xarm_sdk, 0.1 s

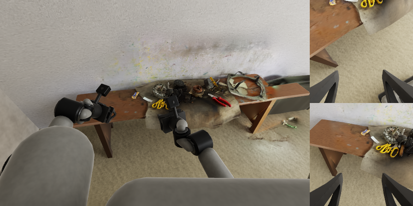R 500 30 335, 81 41 -43, 44 -90 -2, 54. L 510 281 338, 58 -26 -77, -43 -90 -1, 58. Base. Camera 63 61 857, 70 2 -72, 1 -100 -1
right.set_servo_cartesian([499.6, 30.2, 335.5, -177.0, -64.5, 23.5])
right.set_gripper_position(507)
left.set_servo_cartesian([509.9, 280.7, 337.6, -179.3, -39.3, -25.8])
left.set_gripper_position(552)
base.move(0.0, 0.0, 0.0)

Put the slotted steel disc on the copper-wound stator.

right.set_servo_cartesian([499.6, 30.0, 335.3, -177.0, -64.5, 23.5])
right.set_gripper_position(520)
left.set_servo_cartesian([510.1, 281.0, 337.5, -179.3, -39.3, -25.8])
left.set_gripper_position(569)
base.move(9.8, -3.5, 0.1)
